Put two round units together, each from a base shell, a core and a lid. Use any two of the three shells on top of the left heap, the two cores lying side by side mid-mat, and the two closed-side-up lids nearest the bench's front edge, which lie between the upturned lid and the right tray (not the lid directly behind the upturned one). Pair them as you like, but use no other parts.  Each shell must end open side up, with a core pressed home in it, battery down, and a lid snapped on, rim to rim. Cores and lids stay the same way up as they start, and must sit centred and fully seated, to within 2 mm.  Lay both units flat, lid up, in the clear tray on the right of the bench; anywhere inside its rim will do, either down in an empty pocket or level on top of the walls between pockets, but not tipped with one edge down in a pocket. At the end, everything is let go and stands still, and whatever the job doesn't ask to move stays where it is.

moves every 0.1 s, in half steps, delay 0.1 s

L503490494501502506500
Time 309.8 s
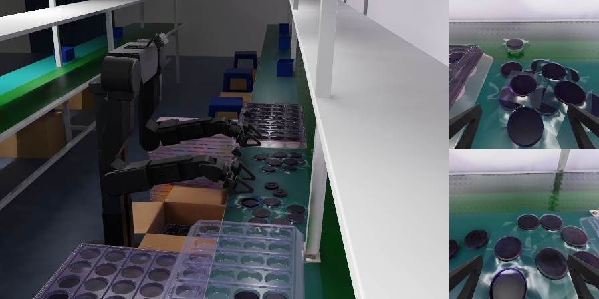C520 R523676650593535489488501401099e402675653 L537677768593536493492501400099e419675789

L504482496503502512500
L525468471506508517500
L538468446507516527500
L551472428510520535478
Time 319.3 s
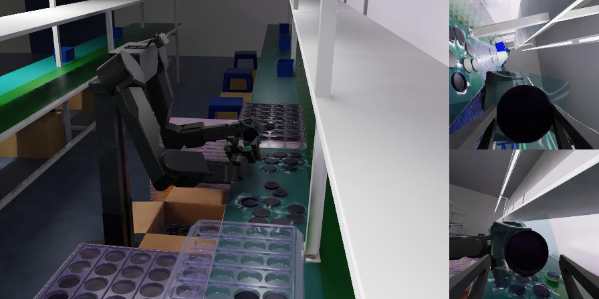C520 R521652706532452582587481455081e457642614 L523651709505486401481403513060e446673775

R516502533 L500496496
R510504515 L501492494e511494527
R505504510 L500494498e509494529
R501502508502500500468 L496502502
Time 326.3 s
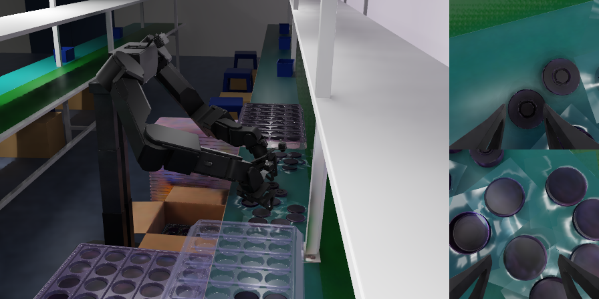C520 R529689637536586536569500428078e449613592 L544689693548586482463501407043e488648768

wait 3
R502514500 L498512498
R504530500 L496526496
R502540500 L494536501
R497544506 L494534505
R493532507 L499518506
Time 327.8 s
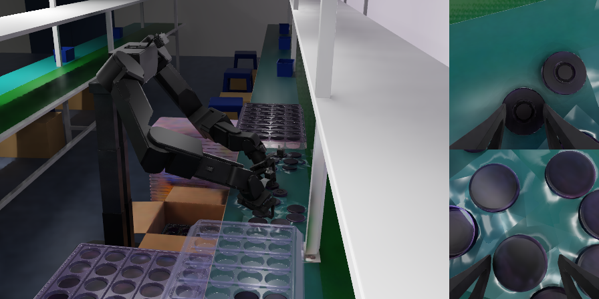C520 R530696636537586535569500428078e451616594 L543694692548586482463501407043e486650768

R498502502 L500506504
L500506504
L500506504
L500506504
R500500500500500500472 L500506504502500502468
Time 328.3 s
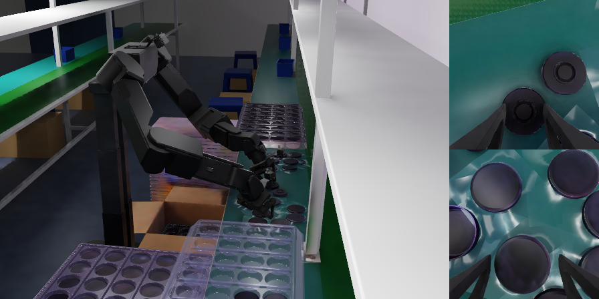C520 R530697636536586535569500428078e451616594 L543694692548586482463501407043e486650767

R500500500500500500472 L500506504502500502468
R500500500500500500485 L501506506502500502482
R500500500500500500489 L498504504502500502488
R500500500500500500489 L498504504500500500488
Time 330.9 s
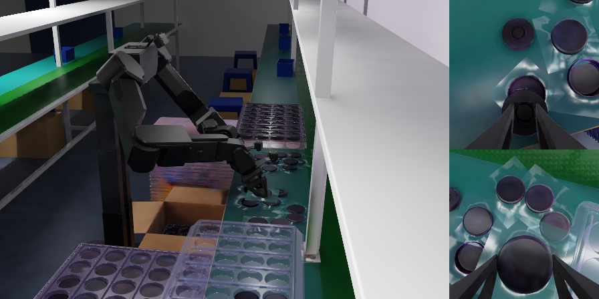C520 R530675631549587507515500401062e442613589 L521685685546587482464500407025e487649764

L500496498
L500496498
L498496498
L498498498
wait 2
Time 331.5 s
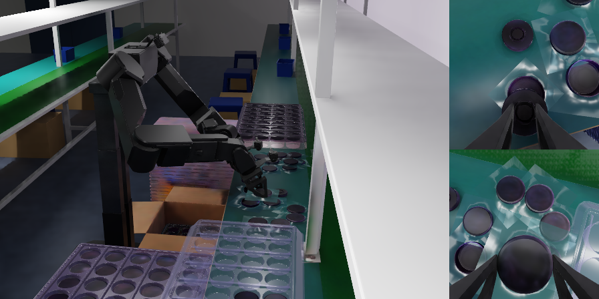C520 R530675631549587507515500401062e442613589 L521684685546587482463500407025e487648764

hold
L508510495
L515522492
L517536492
L520540496503494506490
L510534503503494506490
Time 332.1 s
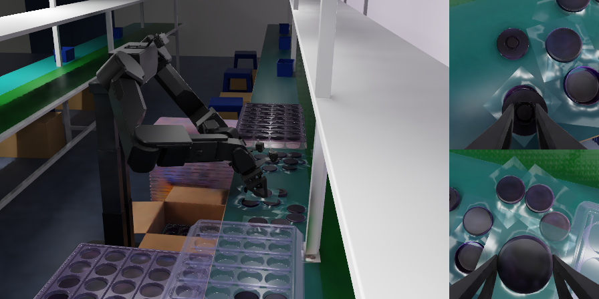C520 R530675631549587507515500401062e442613589 L524686682549585480461501408025e487649762

L503522506503496506490
L499514506501496506490
L499512506
L499510506
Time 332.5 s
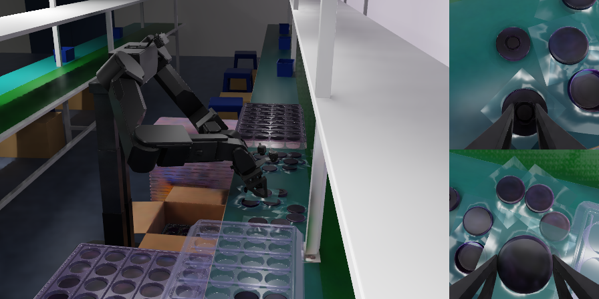C520 R530675631549587507515500401062e442613589 L525688682549585481462501408025e486649761

L498512504
L500510504
L498506502
hold
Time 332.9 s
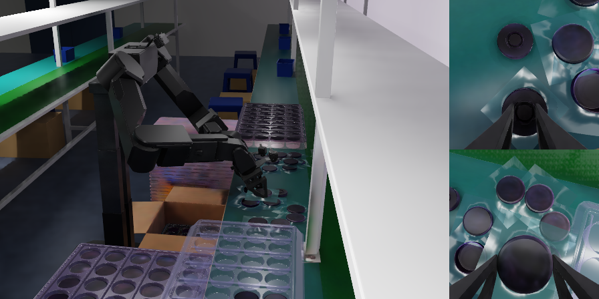C520 R530675631549587507515500401062e442613589 L525689682547586482463501407025e486650761

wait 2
L496508500
L492516501
L484524504
L482526504
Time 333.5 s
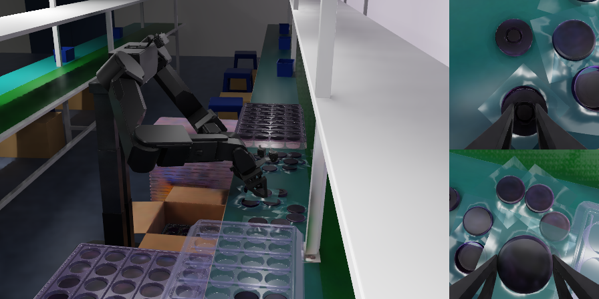C520 R530675631549587507515500401062e442613589 L524691682547586482464500407025e485651762

L487526505
L489526507
L485532512
L486532516
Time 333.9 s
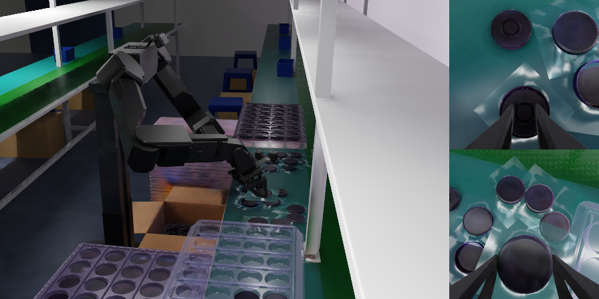C520 R530675631549587507515500401062e442613589 L523693682548585481464499407025e483653762

L480540518
L478544522
L478544522507500505490
L480544522507500505490
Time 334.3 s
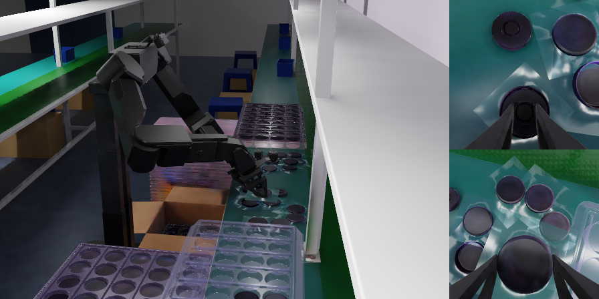C520 R530675631549587507515500401062e442613589 L523693682550584479464498407025e482654763

L480542522507500505490
L480542522509500507490
L480542522509502507490
L480542522509500507490
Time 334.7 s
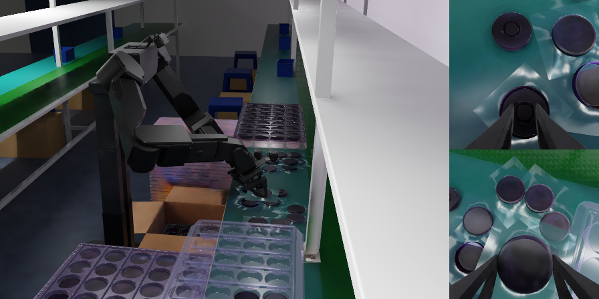C520 R530675631549587507515500401062e442613589 L523693682551584478464497407025e481654763

L480542522509500507490
L480542522509500507490
L487528513509500507514
L493512507509500507514
L495512507509500505510
L501514510506500501500
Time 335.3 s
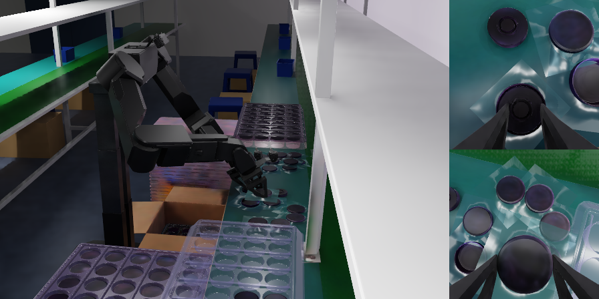C520 R530675631549587507515500401062e442613589 L522693681548585479464497407036e482654762

L501496510
L501478510
L503438508
L506402503501504492500
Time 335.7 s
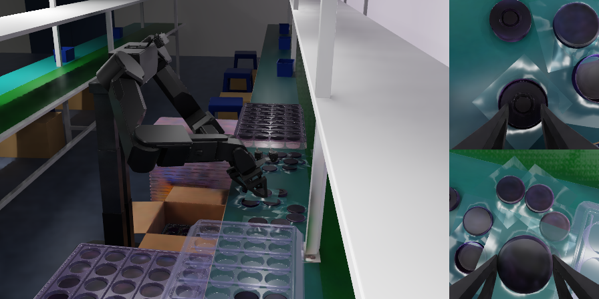C520 R530675631549587507515500401062e442613589 L520692683543588482465498406037e484652762

R494500519 L530394517499506488500
R486500538 L538412536499506490500
R479502567 L559456584501502494540
R473508583502494502490 L580478610499500494540e524464610
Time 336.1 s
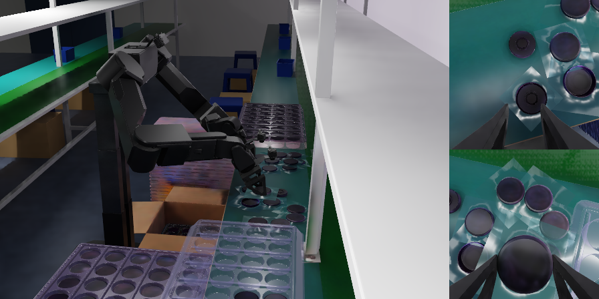C520 R529673632550586505512499401062e443614589 L525677687545587481463499407044e491643768

R467514602504490504490 L593488631500496496525e515464621
R465512602504492502490 L600480630503498492506
R463510603502494502490 L592482623
R460510611502492504490 L592488625
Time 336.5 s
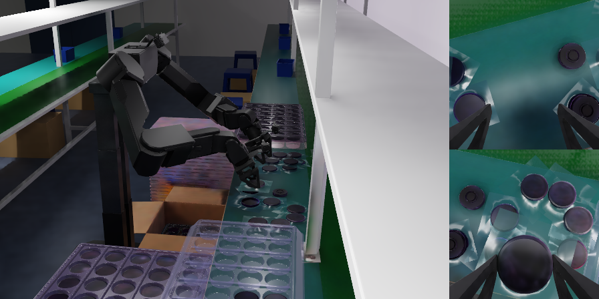C520 R524673647550586505512499401062e447618593 L540676710545587480461499408077e493638789

R460510615504490502490 L599492634502494496500
R463508609504492502490 L602492640504492496500
R463508601504494502490 L592498629504492498500
R465506600504492502490 L583502618504492498500
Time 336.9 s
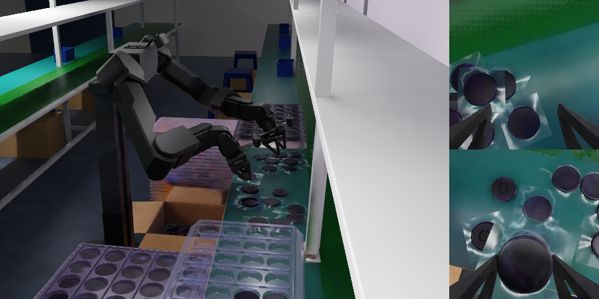C520 R518674664550587506512499401062e454625601 L557676732545587479460499408077e491633804

R482528592502492502490 L557534582504492498500e488500519
R501548582502492500490 L534564557504492500500e486520501
R517556548 L511572527
R518562516 L497566510
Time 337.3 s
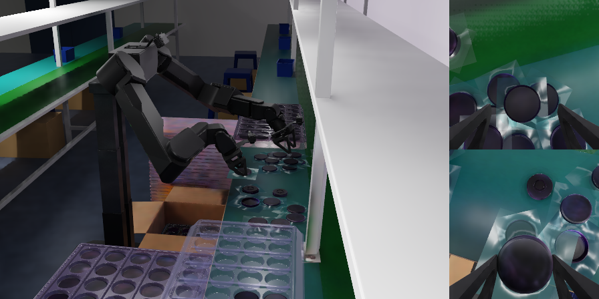C520 R516678681551586510517502401062e461632610 L567682746548586481463499407077e489632809

R510544501496504504490 L500530504
R502524500496504504490 L500508504
R499508510 L500502504
R499506508
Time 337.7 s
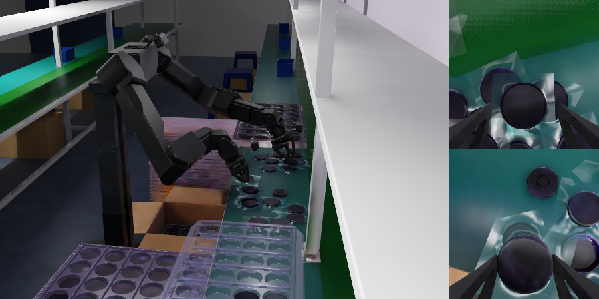C520 R518684681549587508516500401062e462635613 L567688746547586481464499407077e489634807

R501506508 L500502504
R501506508 L500502504
R501506506 L502500504
R498504502
hold
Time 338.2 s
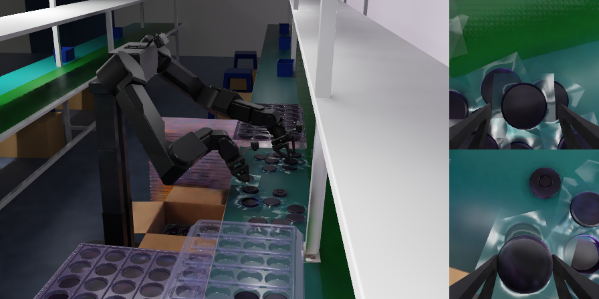C520 R518684682549587508516501401062e462635613 L567687746547586481464499407077e489634807

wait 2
R510514503
R521526506
R527532505
R525534503
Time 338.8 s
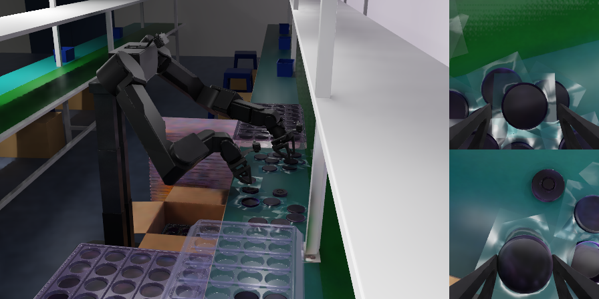C520 R520687683549587508517500401062e463636615 L567688747547586482464500407077e489634807

R518518498
R506508495
hold
hold
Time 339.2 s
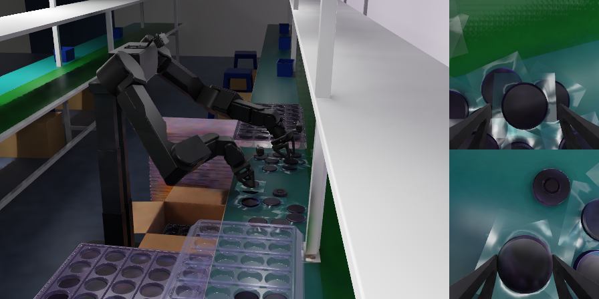C520 R523691683549587507516499401062e464637617 L567688747547586482464500407077e489634807

hold
R498506496
R493514493
R485522492
R481524494
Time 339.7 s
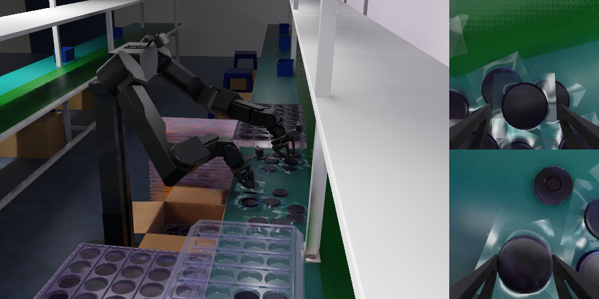C520 R522692684549587508516500401062e463638617 L567688747547586482464500407077e489634807

R483524494
R483528492
R479534488
R476536484
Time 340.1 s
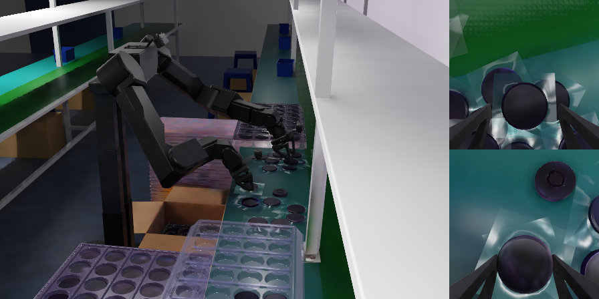C520 R522694684551585509516501401062e461640617 L567688747547586482464500407077e489634807

R470542481499500506490
R465548478497500508490
R478524486495502511490
R493500495493502513490
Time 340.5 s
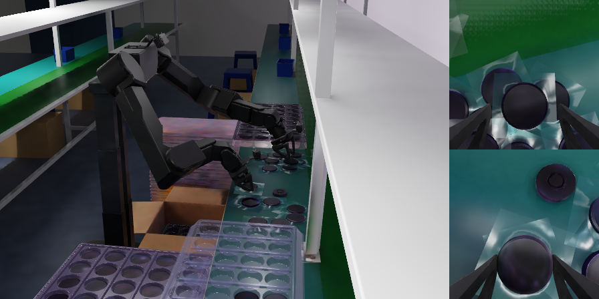C520 R522694684554584511517502401062e460641616 L567688747547586482464500407077e489634807

R494484497495502511490
R498468496
R500430498
R506394503501496494490
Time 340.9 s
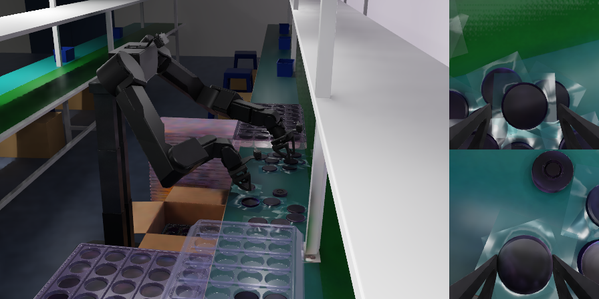C520 R519692683546589507514501401062e462638616 L567688747547586482464500407077e489634807

R515388472501496488490
R506410443501498492490
R496450392500508496490
R498468365499512494490
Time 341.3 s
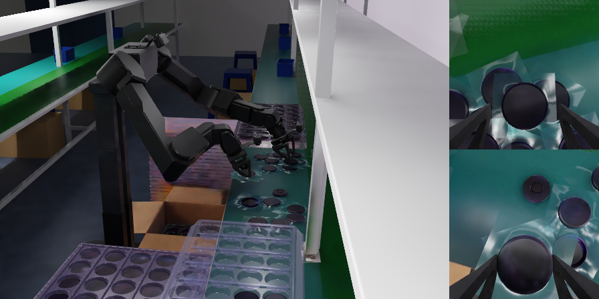C520 R519677676547588508515501401062e461629608 L567688747547586482464500407077e489634807

R494482348498516496490
R482496347498516502490
R486494351498516500490
R493492342498520498490
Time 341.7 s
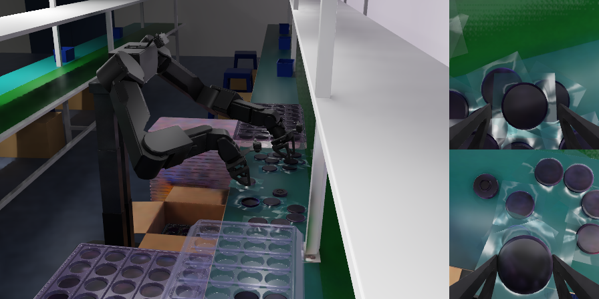C520 R517674649549587506507502400062e445620593 L567688747547586482464500407077e489634807

R491498338496520500490
R490498336494520499490
R490496336496520500490 L504512500
R488496332496518500490 L506524499
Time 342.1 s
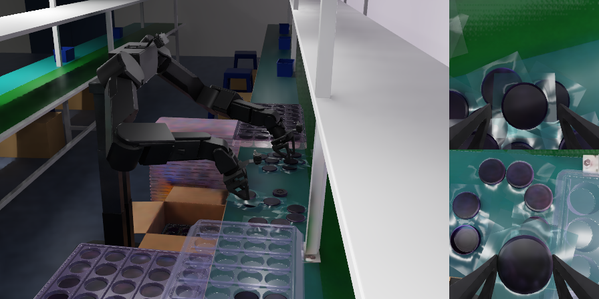C520 R516674621549587502498503400062e430609584 L568688747547586482464500407077e489634807

R491498338494516499490 L504532500
R488502346494514501490 L501532494
R490532392496510502490 L495522494
R492558422496508500490 L494514497
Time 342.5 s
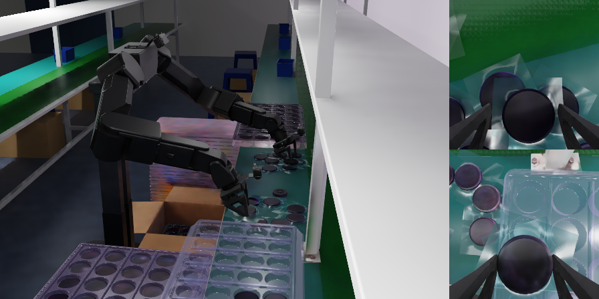C520 R514675595550587498491502400062e422602581 L569692747548586482464500407077e489635805

R490564465 L496506496
R493558491 L496504496
R498530502 L496504496
R498512498 L495504494
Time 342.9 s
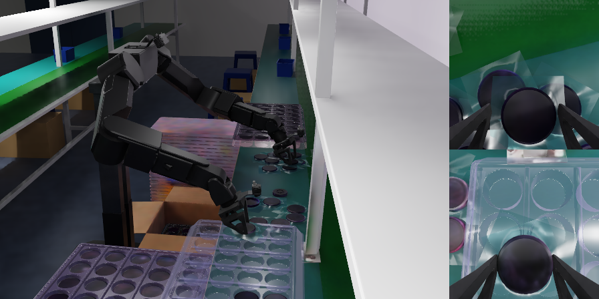C520 R514685588550586496489502401062e423604582 L569693747548586482464500407077e489635805

R497502494 L495504494
R498502496 L497504494
hold
hold
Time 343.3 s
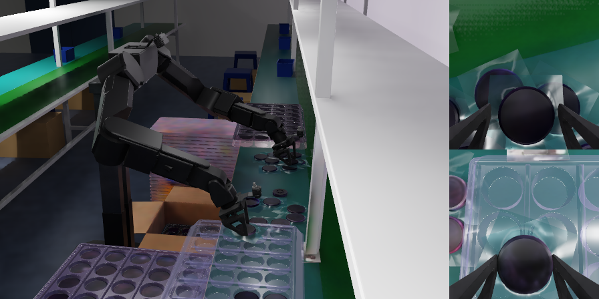C520 R514685588550586496488502401062e423605582 L569693746547586482464500407077e489636805

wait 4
R498504498
R496508498
R494514499
R492516499
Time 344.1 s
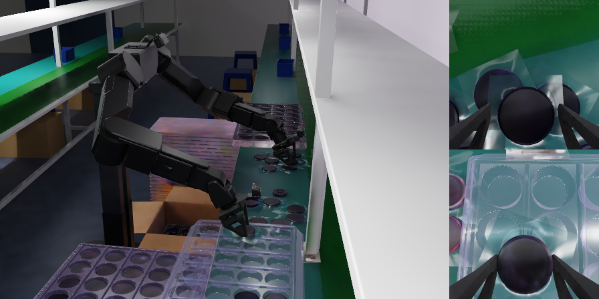C520 R513686588550586495489501401062e423605582 L569693746547586482464500407077e489636805

R496510500500500502514 L500500500500500500471
R498506504500500502512 L500498500500500500471
R500506504500500500509 L500500500500500500485
R501504506 L500498500500500500489
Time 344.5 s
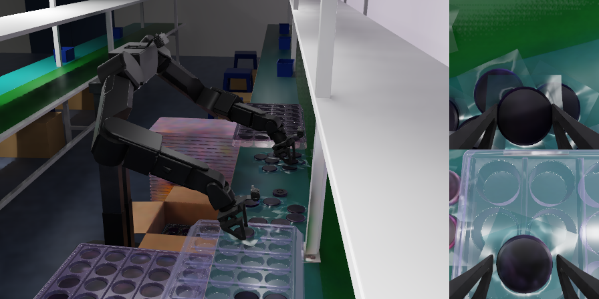C520 R513687587550586495489501401073e423605582 L569693746547586482464500407060e489636805

R501504506 L500498500500500500489
R501506506 L500498500500500500489
R501486506 L500482500
R498468502 L500466498
R503424510 L504430496492504499490
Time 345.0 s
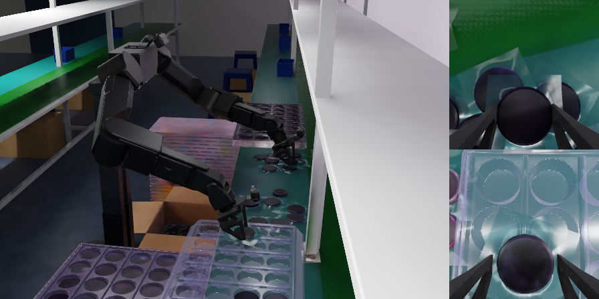C520 R512688588549587495489501401073e423605582 L568693746546587482464500407060e489635805

R505388512 L506402497486504500490
R521376550506488477500 L497384492466504504490
R528388590512478462500 L485380473448506506490
R511434620516470462509 L464406468445508508490
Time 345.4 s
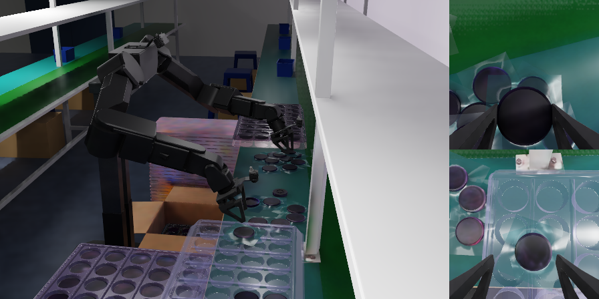C520 R513672593555584499492504400073e419598580 L565679743539586467462482409060e487633810

R502462627516470462509 L445434460443508514490
R495480621518470464505 L435460457444508518490e449554510
R499478621518466460500 L439460456441510514490e446558500
R500482613518468460500 L443460452437508515490
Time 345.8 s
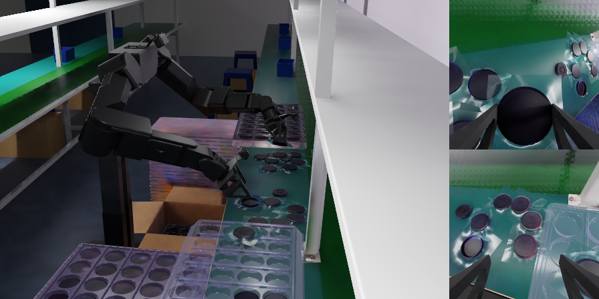C520 R515664616576562521516514402081e417598580 L553668734526568432461443428060e479639814

R501486619522468459500 L440462448439508517490
R499490619522466457500 L440462450441508516490
R498492611520466460500 L440462450441510516490
R503494600520470460500 L438462448441508516490
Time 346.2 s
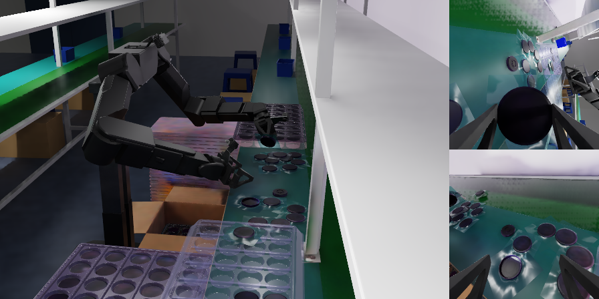C520 R516659641583530548545516412081e419607582 L540661723513535407467413463060e469651811

R508494594520472458500 L438464448443506516490
R506496596520472460500 L439468452451508513490
R508496596520472460500 L445468458459506510490
R512490597518472460500 L463468472470504505490e464532464
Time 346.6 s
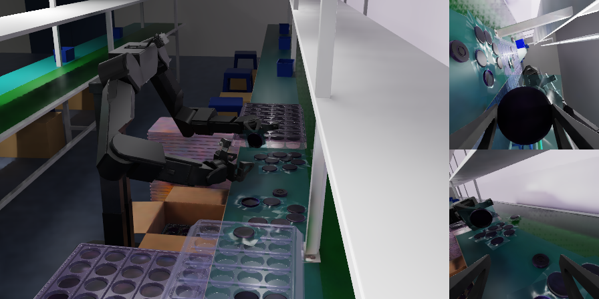C520 R515657662572495569569509428081e427622588 L527657712505500400478403499060e460661803

R520482596518474458500 L472474481482502502490e473524473
R523474600518474458500 L491476495490498499490
R521480604518476462500 L498480504
R519482599514480466500 L505484508
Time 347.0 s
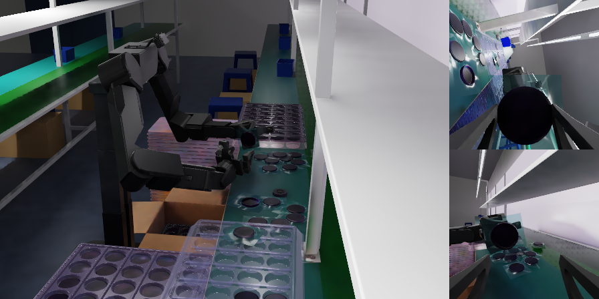C520 R515655684550466579583494445081e438636600 L522655708503490401480402509060e455665799

R520484592511482473500 L505486506
R517484563506488479500 L503486506
R518484540504494485500 L502488504
R512488515501498494500 L502492502
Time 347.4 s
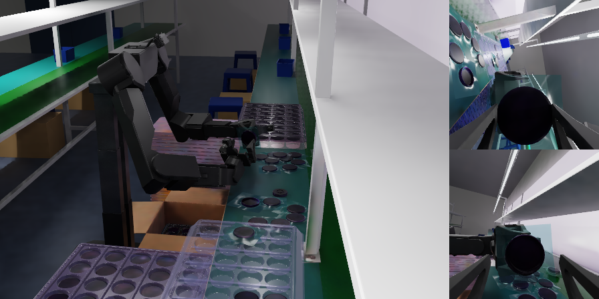C520 R516653702533452581588483455081e449644612 L522653709504489401480403510060e455665799

R512494499 L502498502
R510490497
R508488497
R508488497
R508488497
R508490497
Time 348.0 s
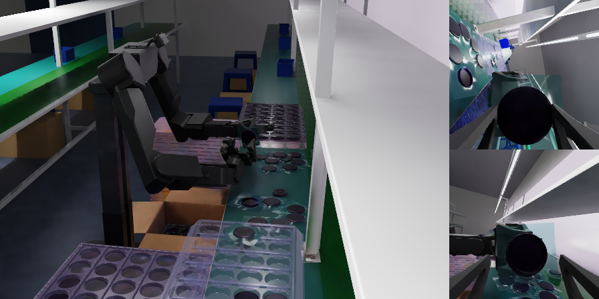C520 R517653703532452582588482455081e451644613 L522653709504489401479403510060e455665799

R504494498
hold
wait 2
R505500512
R511504523
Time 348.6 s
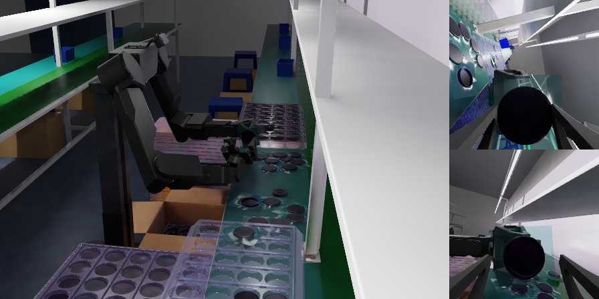C520 R518652703532452581587482455081e452644613 L522653709504489401479403510060e455665799

R518504536
R521506546
R518504538
R513504529
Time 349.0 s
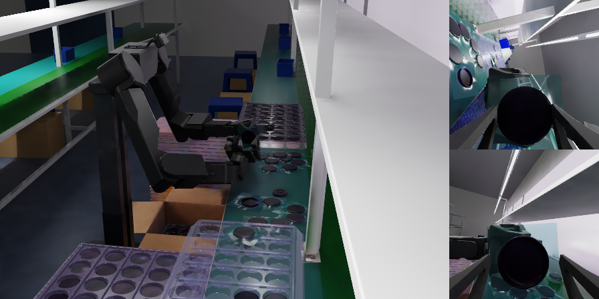C520 R521652709532451581587482455081e455646617 L522653709504489401479403510060e455665799

R507506513
R503504506
R500504504500500498467
R500502504500500498467
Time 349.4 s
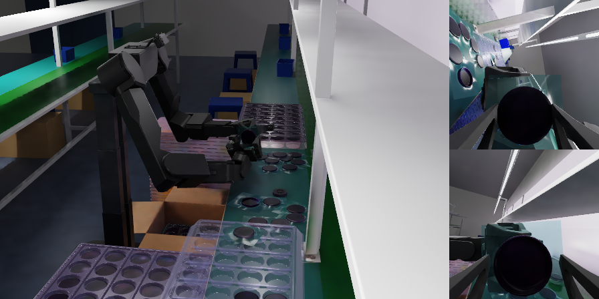C520 R522652711532451581587482454074e456646620 L522653709504489401479403510060e455665799

R500504504498498500481
R500502502500500500489
R502502502500500500489
R500502502500500500489
L498500500500502500516
